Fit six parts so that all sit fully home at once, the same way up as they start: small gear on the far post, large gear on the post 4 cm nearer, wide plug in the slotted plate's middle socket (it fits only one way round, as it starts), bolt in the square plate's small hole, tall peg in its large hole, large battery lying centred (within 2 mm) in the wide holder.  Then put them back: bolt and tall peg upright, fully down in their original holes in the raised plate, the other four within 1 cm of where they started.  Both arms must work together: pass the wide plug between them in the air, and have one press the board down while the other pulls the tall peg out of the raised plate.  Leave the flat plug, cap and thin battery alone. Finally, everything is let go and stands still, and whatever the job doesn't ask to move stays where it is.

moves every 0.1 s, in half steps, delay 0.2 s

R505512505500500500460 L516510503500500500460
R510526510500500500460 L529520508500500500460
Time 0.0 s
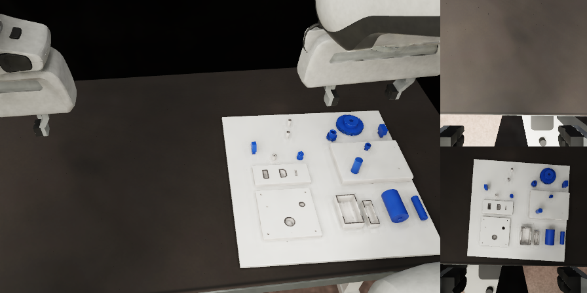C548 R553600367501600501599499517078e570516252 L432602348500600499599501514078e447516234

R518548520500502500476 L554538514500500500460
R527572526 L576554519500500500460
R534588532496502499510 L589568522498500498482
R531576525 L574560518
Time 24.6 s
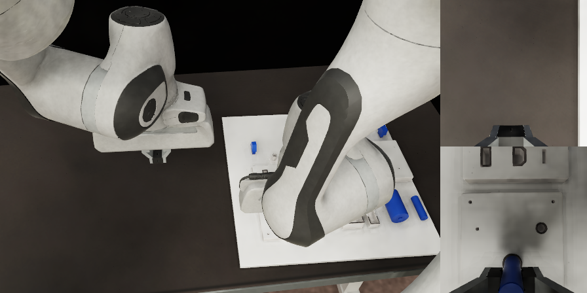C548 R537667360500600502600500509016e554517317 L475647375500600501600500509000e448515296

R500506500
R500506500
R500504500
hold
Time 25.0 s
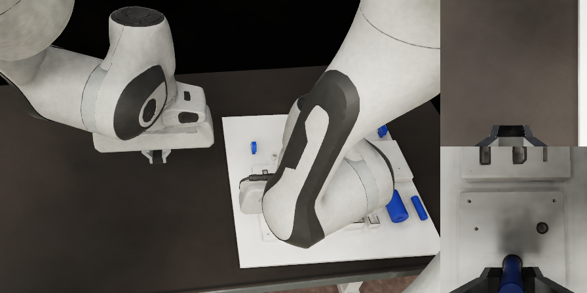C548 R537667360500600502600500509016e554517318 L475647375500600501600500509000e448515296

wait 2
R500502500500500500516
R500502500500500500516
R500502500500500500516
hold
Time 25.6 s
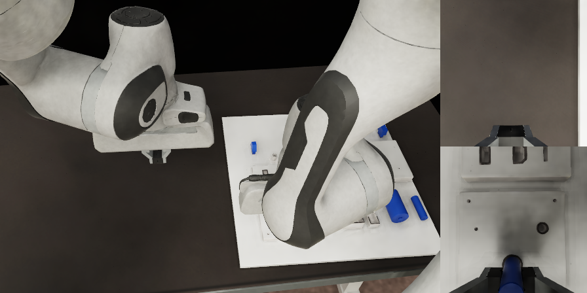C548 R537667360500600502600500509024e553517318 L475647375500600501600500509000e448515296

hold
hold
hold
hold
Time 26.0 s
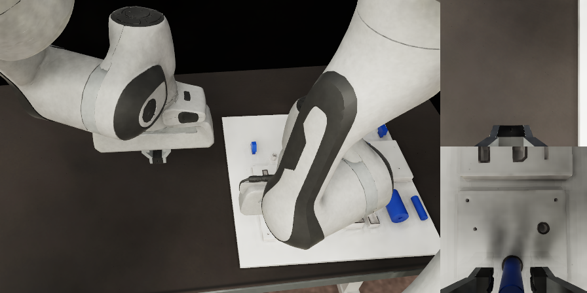C548 R537668360500600502600500509031e553517319 L475646375500600501600500509000e448515296

hold
R500478500
R500458500
R510434510
R522412519
R545420536
R565438551
R572460555
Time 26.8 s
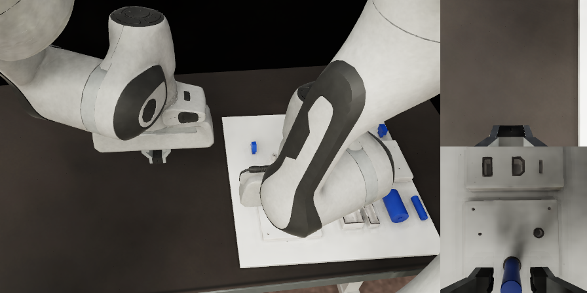C548 R537663362501600502600499509031e556515314 L475646375500600501600500509000e448515296

R575482557496498501500
R575494561
R574498565494498501500
R556504551493500503500
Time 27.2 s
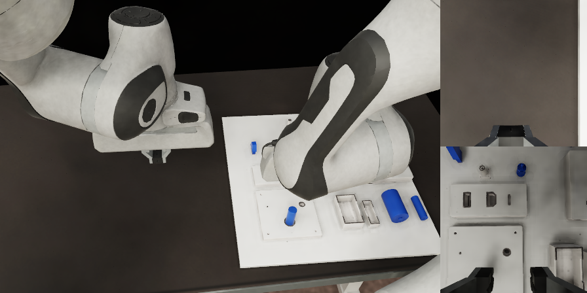C548 R547656371501600504600499509031e561513308 L475646375500600501600500509000e448515296

R556508551493500503500
R556508553493498503500
R564508561495498503500
R551506548
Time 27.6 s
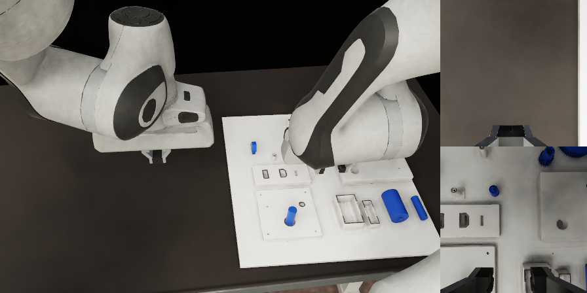C548 R557655380501600503600499509031e563514312 L475646375500600501600500509000e448515296

R552506550495500503500
R554506553493500503500
R560506562493498503500
R549504549495498505500
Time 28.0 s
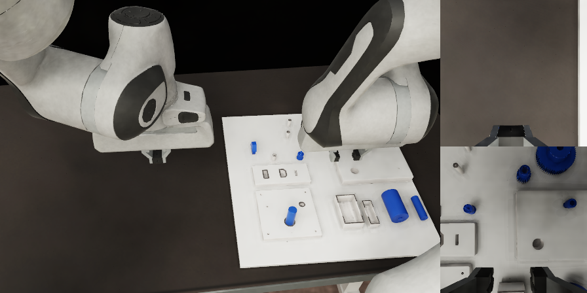C548 R565656388502600503600498509031e565516317 L475646375500600501600500509000e448515296

R550506552495498505500
R554508555495500505500
R558508562495500505500
R556522561495500505500
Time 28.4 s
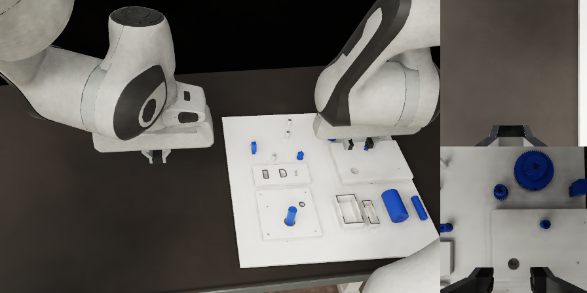C548 R574656396502600502600497509031e567518322 L475646375500600501600500509000e448515296

R550534554497498505500
R531536537497498505500
R514544521496498507500
R502542511496498507500e517526536
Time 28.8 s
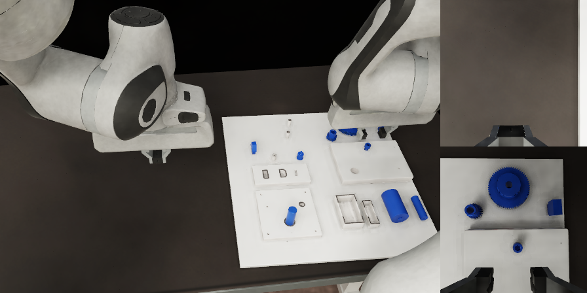C548 R582657404503600502600497509031e569521328 L475646375500600501600500509000e448515296

R495538505499498506500
R493534505501498506500
R493526505501498506500
R495520505501498506500
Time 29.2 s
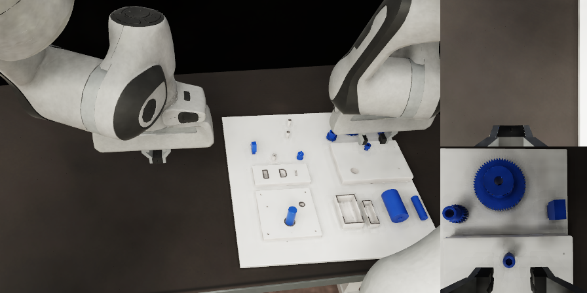C548 R584664405503600500600497509031e570525333 L475646375500600501600500509000e448515296

R494516507501498506500
R494512507
R495512505
R495510505
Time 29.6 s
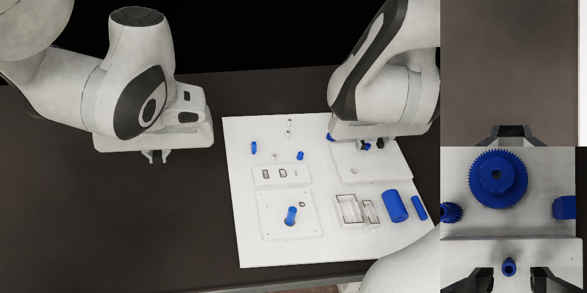C548 R584667405503600499600497509031e571527336 L475646375500600501600500509000e448515296

R493508505
R493506505501498506500
R493504505501498506500
R495504505501498506500
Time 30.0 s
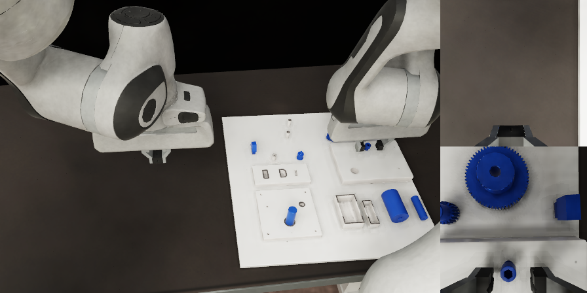C548 R584668405503600499600497509031e571528337 L475646375500600501600500509000e448515296

R495504505
R495504503501498506500
R493502503501498506500
R493502503503498507500
R493502505503498507500
R493502503501498506500
R496502501
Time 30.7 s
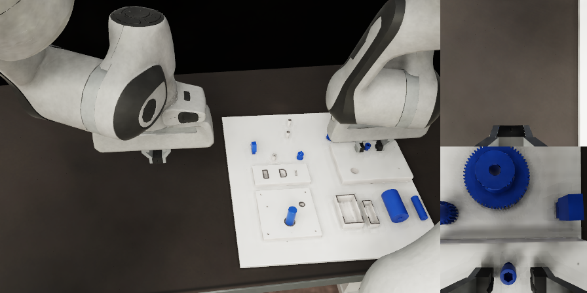C548 R584669406503600499600498509031e571528337 L475646375500600501600500509000e448515296

hold
hold
hold
hold
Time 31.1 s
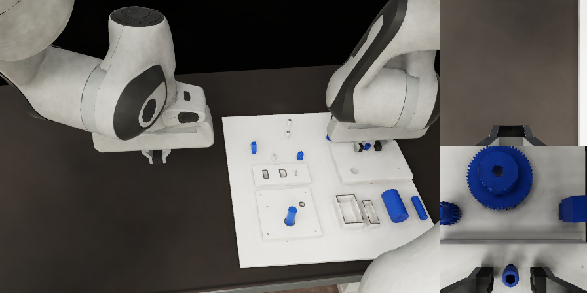C548 R584669406500600500599500510031e572528337 L475646375500600501600500509000e448515296

hold
hold
R500500500500500500468
R500500500500500500468
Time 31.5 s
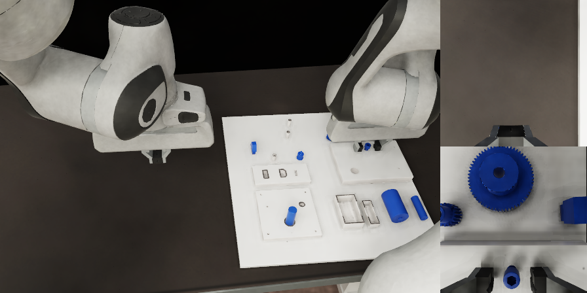C548 R583669406500600500600500510031e572529338 L475646375500600501600500509000e448515296

R500500500500500500484
R500500500500500500489
R500500500500500500489
R500500500500500500489
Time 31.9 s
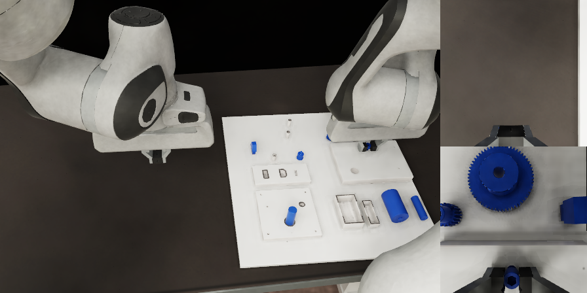C548 R583669406500600500600500510012e572529338 L475646375500600501600500509000e448515296

R500498500
R500496500
R500494500
R500492498
R500490498
R500486498
R500482498
R500480498
R500474498
R500468498
R500456498
R500446498
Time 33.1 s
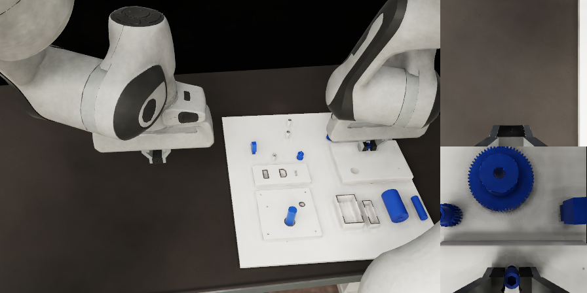C548 R583669406500600499600500510012e572528337 L475646375500600501600500509000e448515296

R500430498
R500416498
R501428496
R502446490
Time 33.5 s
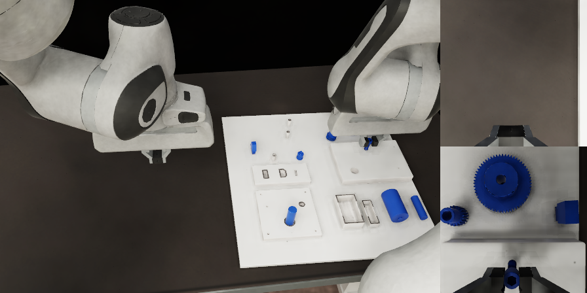C548 R583665407499600499600501510012e572526335 L475646375500600501600500509000e448515296

R501468486
R502484482
R502492480
R502492480
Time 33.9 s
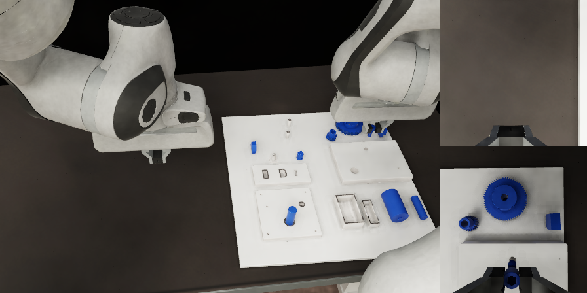C548 R583658409499600500599501510012e571523330 L475646375500600501600500509000e448515296

R502490482
R503488486
R502488492
R500492498
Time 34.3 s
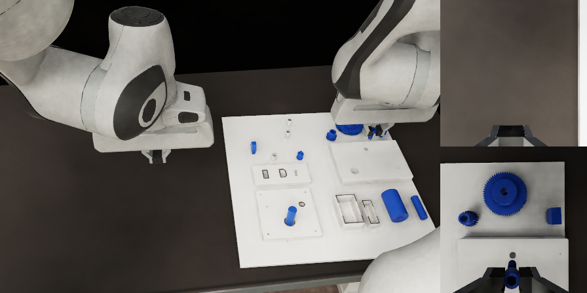C548 R583658407499600499600501510012e571523330 L475646375500600501600500509000e448515296

hold
hold
R502506502
R502506502
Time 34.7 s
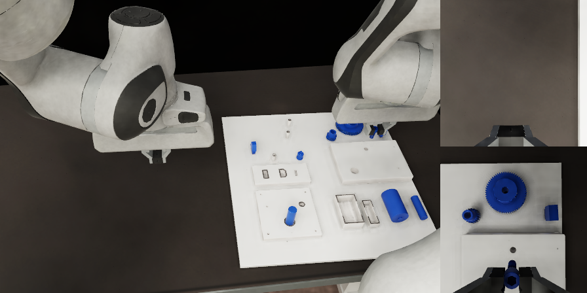C548 R583656406499600500600501510012e571521328 L475646375500600501600500509000e448515296

R502506502
R502506502
R501506504
R501506504
